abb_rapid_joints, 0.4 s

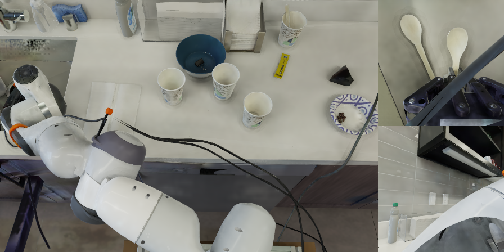R joints 65 77 -30 -51 39 134 142, 541 631 -129, 14 18 -97, 96 -28 9, 10. Camera -38 85 954, 45 2 -89, 2 -100 -1
MoveAbsJ [65.0,77.5,-30.4,-51.2,38.8,134.2,142.0], vmax, fine, tool0;
g_MoveTo 9.5;

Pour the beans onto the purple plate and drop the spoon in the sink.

MoveAbsJ [65.0,77.5,-30.3,-51.2,38.8,134.2,142.0], vmax, fine, tool0;
g_MoveTo 27.9;
